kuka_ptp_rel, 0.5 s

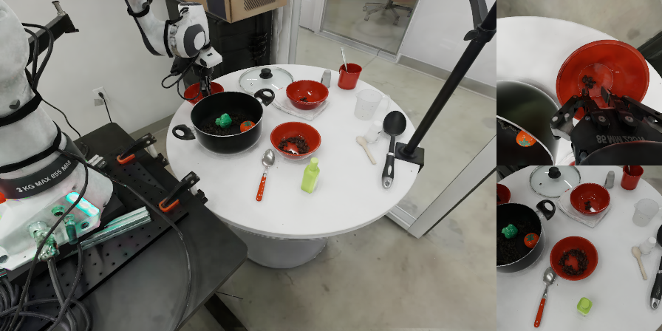R joints 28 59 -1 -99 1 158 72, 556 285 30, 0 0 -100, 70 71 0, 36. Camera 54 -466 614, 45 48 -75, 70 -72 -4

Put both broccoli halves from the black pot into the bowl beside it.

PTP_REL {A1 -0.05, A2 -3.65, A3 -0.01, A4 -3.57, A5 0.76, A6 0.97, A7 1.46}
GRIP(36.4)
